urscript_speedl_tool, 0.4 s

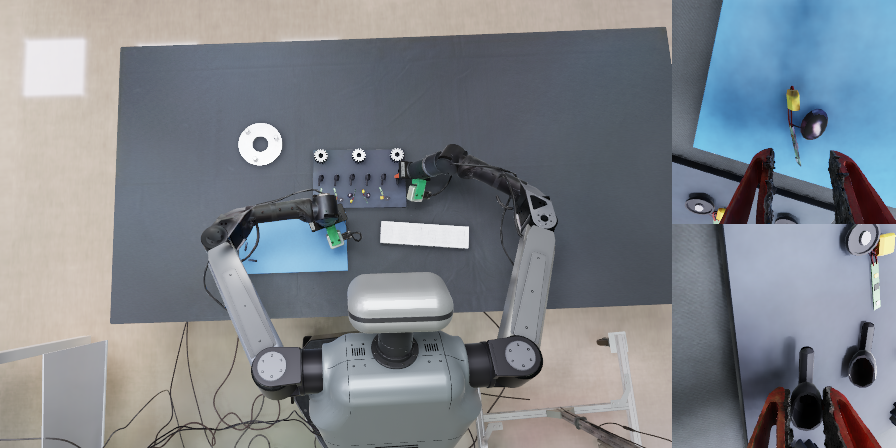R 199 1451 345, -48 87 0, -87 -48 -2, 13. L -24 1445 204, 0 100 0, -94 0 -35, 24. Camera 1482, 0 99 13, 100 0 0

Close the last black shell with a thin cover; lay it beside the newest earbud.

speedl(in_tool([0.000, -0.003, 0.005, 0.00, 0.00, 0.00]), a=5) # right
rq_move(255) # right
speedl(in_tool([0.000, 0.000, 0.006, 0.00, 0.00, 0.00]), a=5) # left
rq_move(180) # left
